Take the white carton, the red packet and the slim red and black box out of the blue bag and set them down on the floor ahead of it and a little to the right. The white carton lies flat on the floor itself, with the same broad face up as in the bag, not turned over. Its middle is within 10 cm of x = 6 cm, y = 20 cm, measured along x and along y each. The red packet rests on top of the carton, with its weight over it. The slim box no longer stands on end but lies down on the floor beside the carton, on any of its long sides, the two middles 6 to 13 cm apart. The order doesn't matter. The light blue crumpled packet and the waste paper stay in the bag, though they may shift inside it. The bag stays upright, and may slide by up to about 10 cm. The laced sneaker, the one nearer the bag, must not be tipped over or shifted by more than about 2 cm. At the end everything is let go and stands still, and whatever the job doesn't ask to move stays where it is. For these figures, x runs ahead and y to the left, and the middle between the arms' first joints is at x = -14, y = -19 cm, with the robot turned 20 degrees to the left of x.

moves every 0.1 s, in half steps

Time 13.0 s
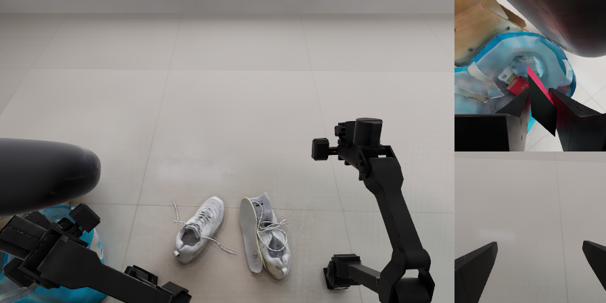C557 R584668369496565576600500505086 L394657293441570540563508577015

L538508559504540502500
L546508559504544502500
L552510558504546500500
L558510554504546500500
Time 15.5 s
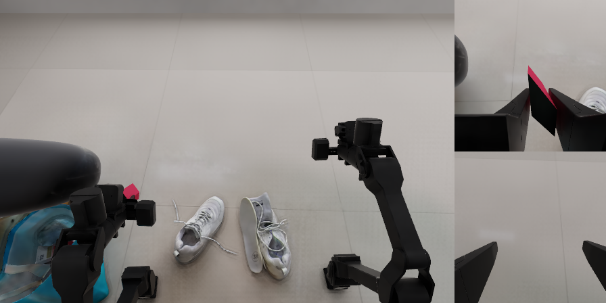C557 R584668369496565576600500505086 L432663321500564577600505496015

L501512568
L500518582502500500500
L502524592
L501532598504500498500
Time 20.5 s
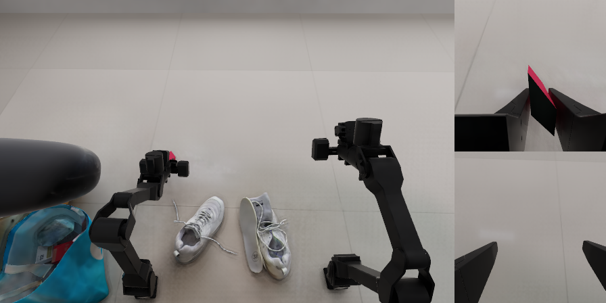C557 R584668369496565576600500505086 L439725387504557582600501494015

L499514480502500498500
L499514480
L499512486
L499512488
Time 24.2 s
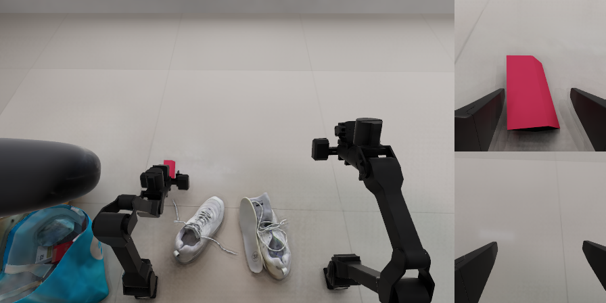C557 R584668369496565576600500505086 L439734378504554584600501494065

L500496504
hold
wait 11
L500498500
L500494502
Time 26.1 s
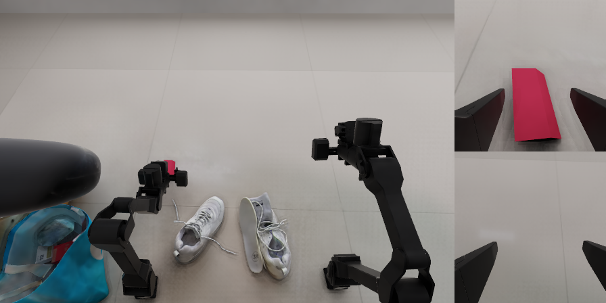C557 R584668369496565576600500505086 L438729380504554584600501495065

L496456504
L492450501496498500500
L492442497496500498500
L493436491494500498500
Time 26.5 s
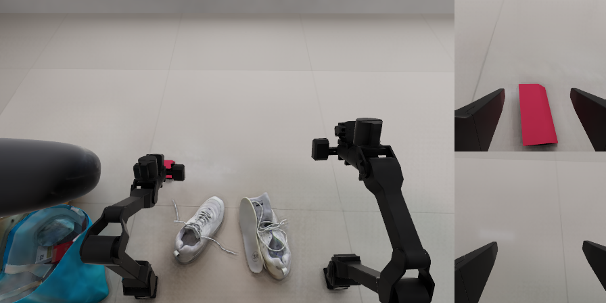C557 R584668369496565576600500505086 L436718380504556582600500496065

L491430487494498498500
L489428479494498500500
L490424471494498500500
L490420463
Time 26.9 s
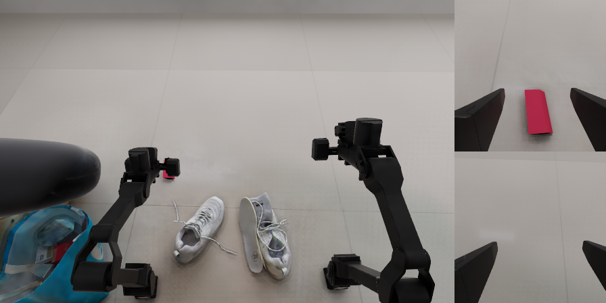C557 R584668369496565576600500505086 L434703375503560580600499497065

L491418453496498498500
L492422443494498498500
L490424435492498497500
L493426427494500498500
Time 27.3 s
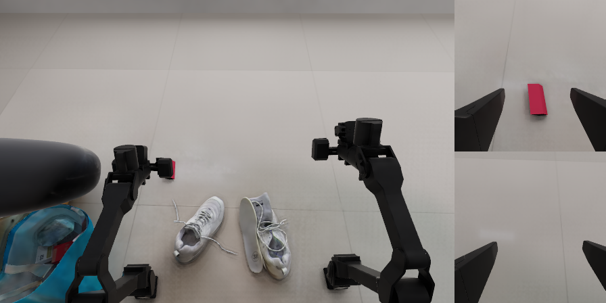C557 R584668369496565576600500505086 L433687364503563578600498498065

L495430420494500498500
L496436416
L496442412494498500500
L500450408
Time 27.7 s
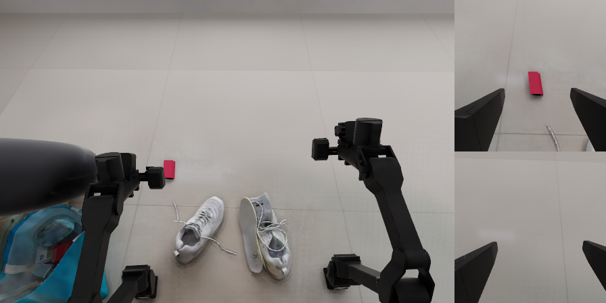C557 R584668369496565576600500505086 L432674347503565576600497499065

L502458408494498498500
L502464410
L502472414496498500500
L503478422496498500500
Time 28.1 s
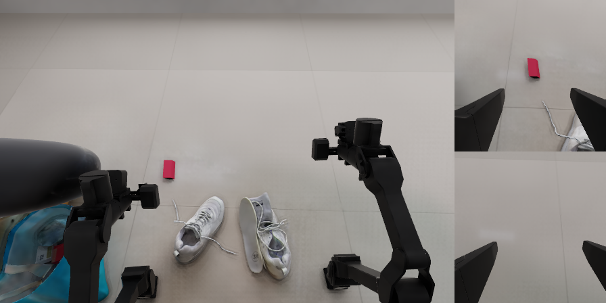C557 R584668369496565576600500505086 L432668331503567574600496500065

L503486430
L502490438496498498500
L503492450
L502494464
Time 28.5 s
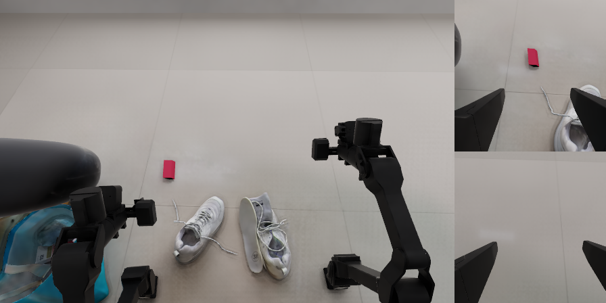C557 R584668369496565576600500505086 L433665318502569573600496501065

L501496480
L501498490
hold
hold
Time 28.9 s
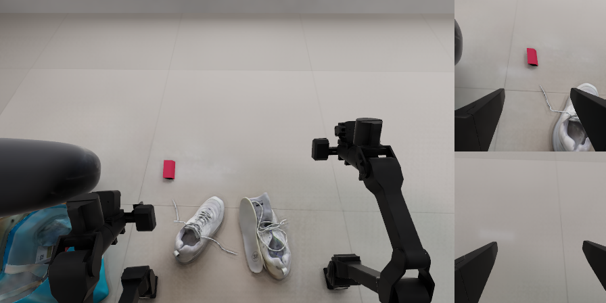C557 R584668369496565576600500505086 L433664315503567574600495501065

hold
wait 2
L496500502
L488500501500494500500
L476500498498486502500
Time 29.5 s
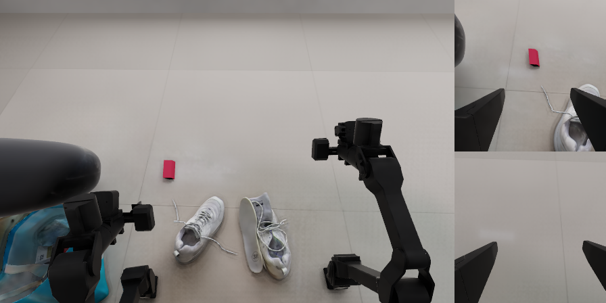C557 R584668369496565576600500505086 L432664315502567574600495502065

L462498495498478504500
L450494493498472504500
L443494488498466504500
L435494484498462504500
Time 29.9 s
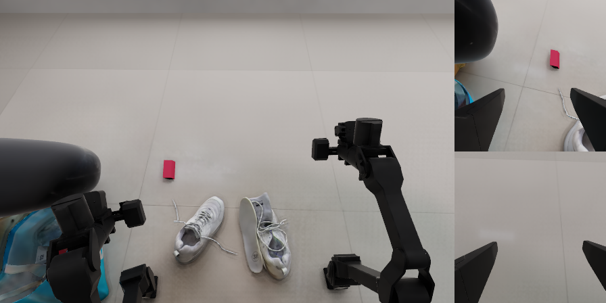C557 R584668369496565576600500505086 L421663313483568571597498525065

L432494475498460506500
L428492467496456506500
L430492461496454506500
L431492453494452504500
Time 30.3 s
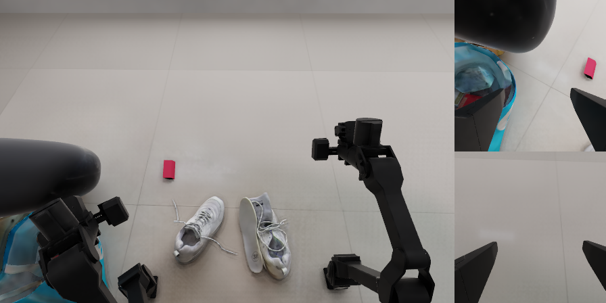C557 R584668369496565576600500505086 L407661306460569560584502553065

L436492445494452504500
L442492440494454504500
L450494438494456502500
L458494437494458502500
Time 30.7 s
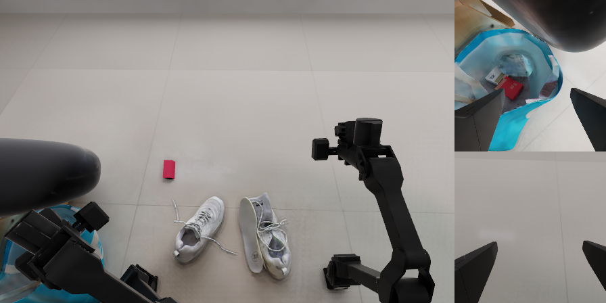C557 R584668369496565576600500505086 L396660294442571541563507578065

L466492440494462502500
L474494444494464502500
L481496451496470500500
L487496459496476500500
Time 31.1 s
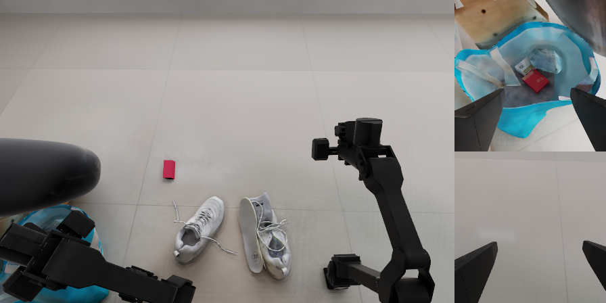C557 R584668369496565576600500505086 L392659284435571525544510589065

L490498469498482500500
L495498484498490500500
L497500492
hold
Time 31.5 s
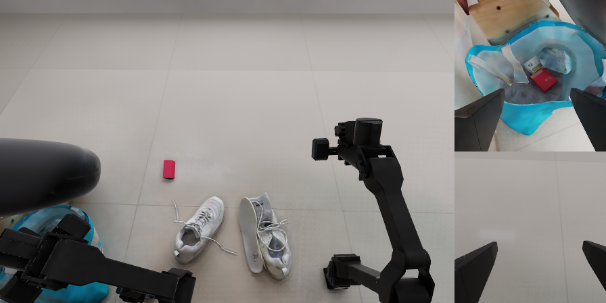C557 R584668369496565576600500505086 L391659281433572519538511592065

hold
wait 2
L494504502
L473512508502502500500
L449528517504502498500
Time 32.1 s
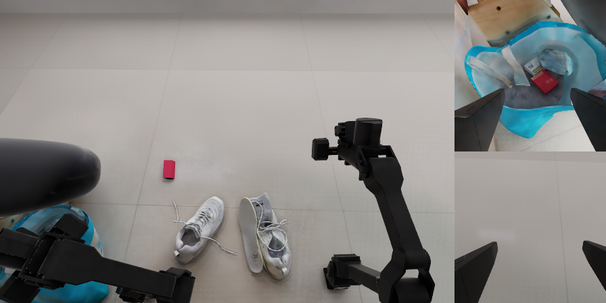C557 R584668369496565576600500505086 L387660282433572520538510592065

L426546523504504496500
L416562528506506494500
L412576530506508494500
L416588530508508495500
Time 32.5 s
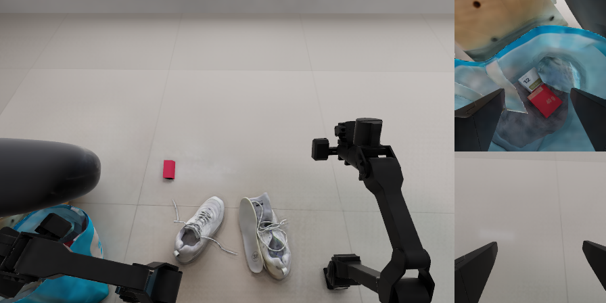C557 R584668369496565576600500505086 L370674287438574525542504591065

L422598527506508494500
L436596524506508496500
L452592521506508496500
L467580516506506496500
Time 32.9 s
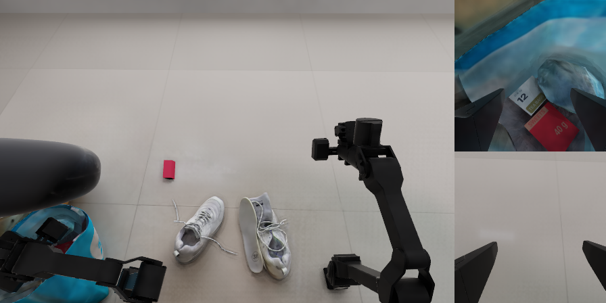C557 R584668369496565576600500505086 L359691291441575531546499589065

L479562509504504496500
L490538505
L496516502
hold
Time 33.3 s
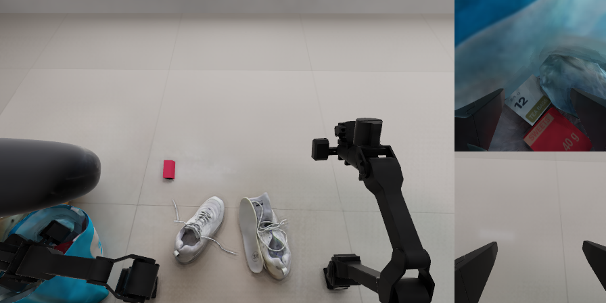C557 R584668369496565576600500505086 L356700293443575534548497588065

hold
hold
hold
L498502502500490498460
L496504502498482496460
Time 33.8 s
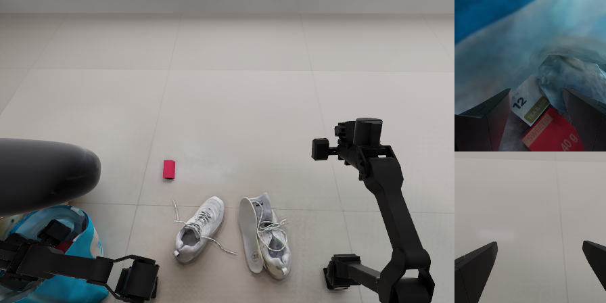C557 R584668369496565576600500505086 L356700293443575533547497588051

L494512502496476494460
L494514502496476494471
L494516504498478496492
L496518504498480496500
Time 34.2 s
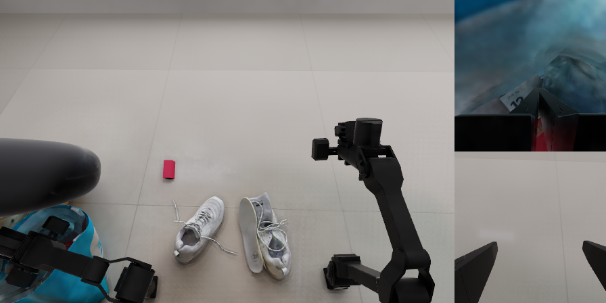C557 R584668369496565576600500505086 L355703294441578521530497595000

L496520502498484496500
L496520500498488496500
L498518498500492498500
L500512500
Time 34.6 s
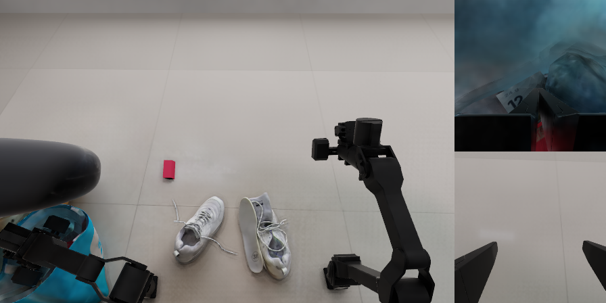C557 R584668369496565576600500505086 L354707294442580516523498597000

L500508500
L500508500
L502506498
L502502496
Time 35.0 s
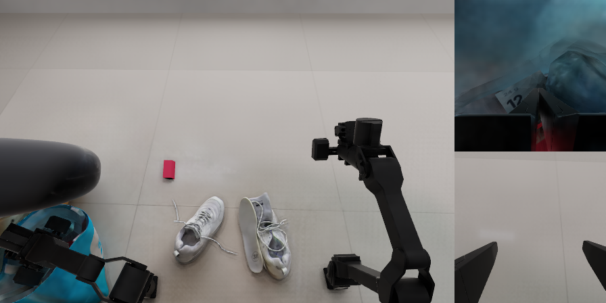C557 R584668369496565576600500505086 L354708294441579516523497597000

L505500490498498496500
L505500486498496496500
L507502486
L507502486498498496500
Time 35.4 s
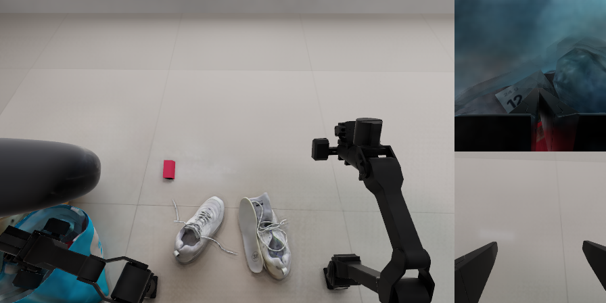C557 R584668369496565576600500505086 L355708291442580515521497598000

L507502486498496496500
L505500488498496496500
L505502490
L503500490
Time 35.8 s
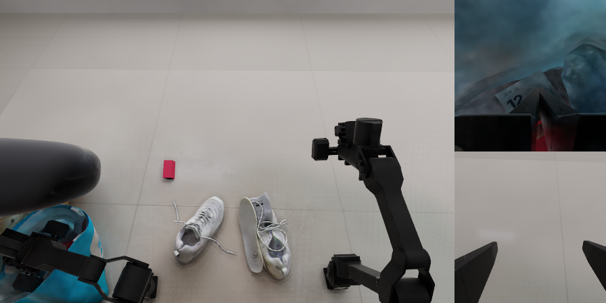C557 R584668369496565576600500505086 L356708289444582513519498598000

L505502492498498496500
L505502492
L505500492
L505500490500498498500
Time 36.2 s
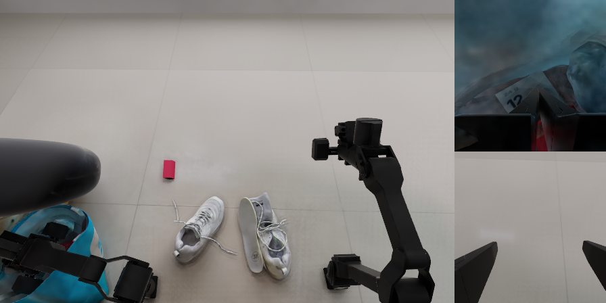C557 R584668369496565576600500505086 L356708288445583512518498598000

L505502492
L502502496
L502494498
L502484500
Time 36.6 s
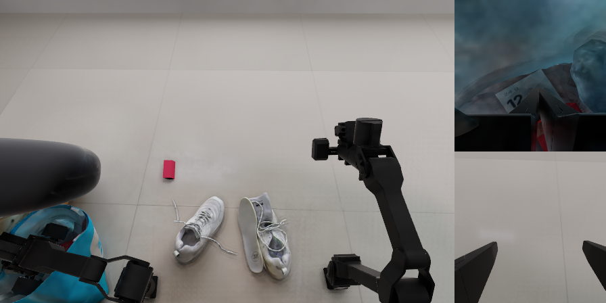C557 R584668369496565576600500505086 L357707287446583511517498599000

L500486500
L500492500
hold
hold
L498500498498492500540
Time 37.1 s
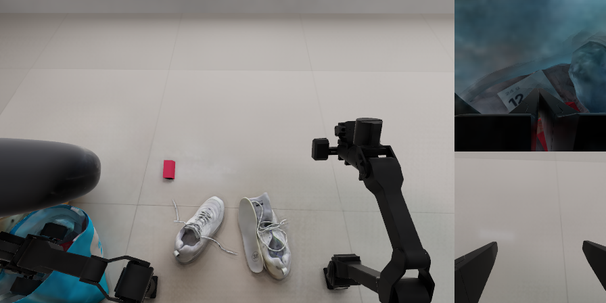C557 R584668369496565576600500505086 L357706287446583511517498599004

L500500496498486498540
L498500496500480498540
L498498494500480500540
L498500496498482500524
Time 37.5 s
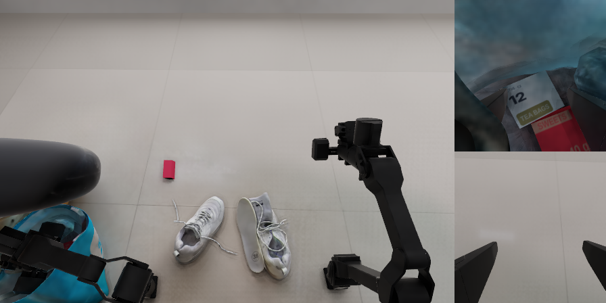C557 R584668369496565576600500505086 L357706286446584503504499600067

L498498494498482500512
L498500496500482500500
L498502494500482500500
L498506496498490500500
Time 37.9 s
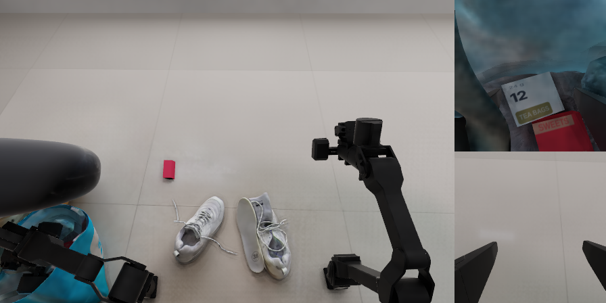C557 R584668369496565576600500505086 L357707285446584496492500600072

L498506500
L500508500500498500500
L500508500
L500504498
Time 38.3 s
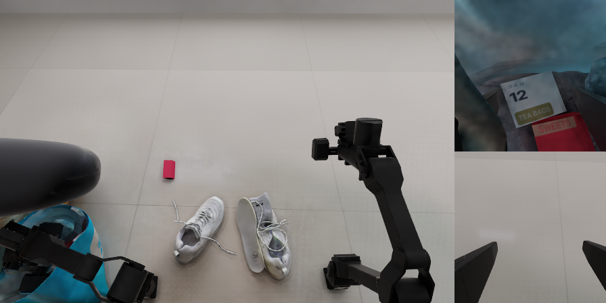C557 R584668369496565576600500505086 L357708285446584495492500600072

L500506500
L500510500
L500508500
L500508500
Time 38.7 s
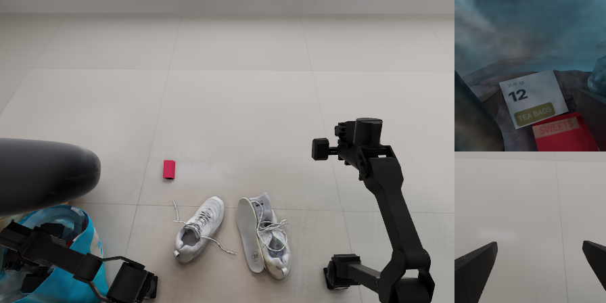C557 R584668369496565576600500505086 L357709285446584495492500600072

L500508500
L498508500
L498508500
L500506500
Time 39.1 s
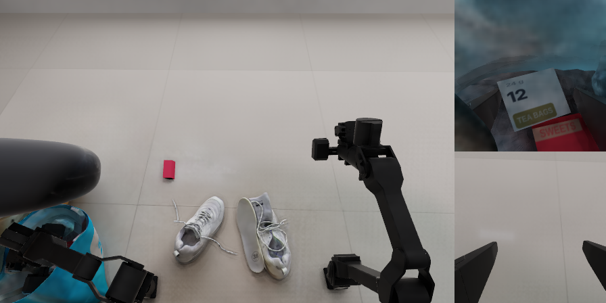C557 R584668369496565576600500505086 L357711285446584495492500600072

hold
hold
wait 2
L500500500500500500495
L500500500500500500495
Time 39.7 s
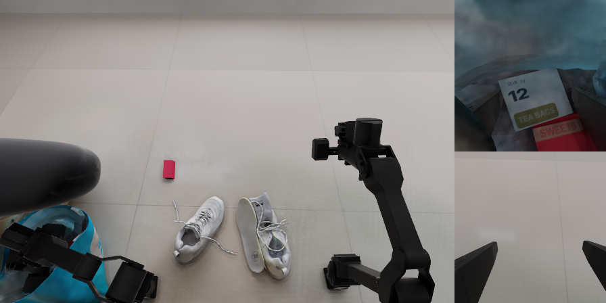C557 R584668369496565576600500505086 L357711285446584495492500600067

L500500500500500500490
L498500500500498500490
L500502500500498500490
L500500500500500500490
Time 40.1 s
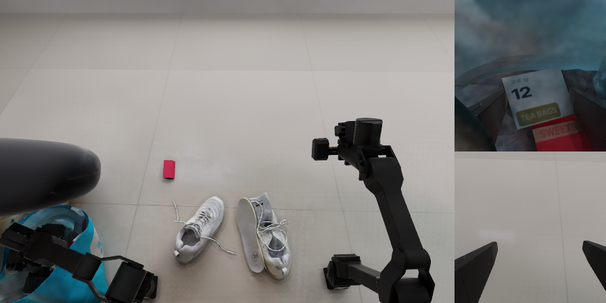C557 R584668369496565576600500505086 L357711285446584495491500600058

L500502500500500498490
L500500500500500500490
L500498500500500500495
L500500500500500500495
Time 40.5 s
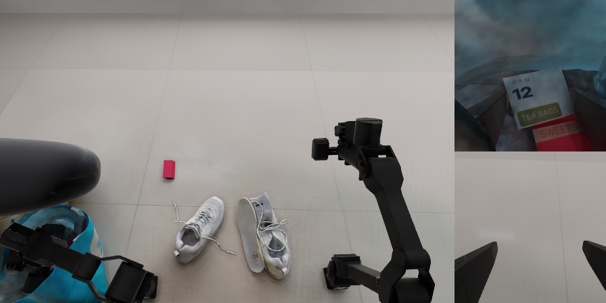C557 R584668369496565576600500505086 L357711285446584495491500600056

L500490500500502500495
L500476502500506498505
L498478502
L498478500498512498500
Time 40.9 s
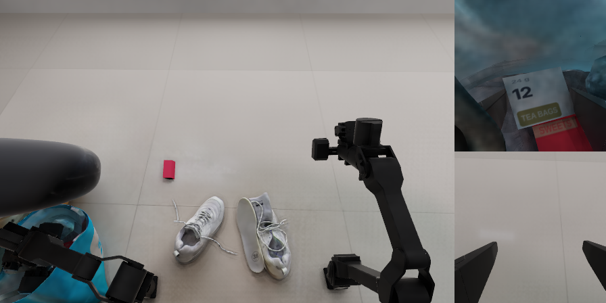C557 R584668369496565576600500505086 L357708285447585496493500600056

L498474502498520498500
L500480500498516498500
L500480502498522496500
L500476500496530494500
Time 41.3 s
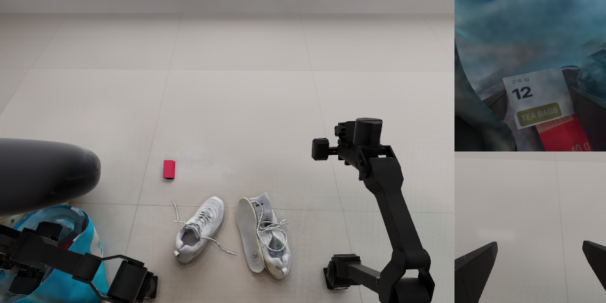C557 R584668369496565576600500505086 L356705285449586501504501600056

L500480500498524496500
L500488502498520498500
L500488502496522496500
L500484500496528496500
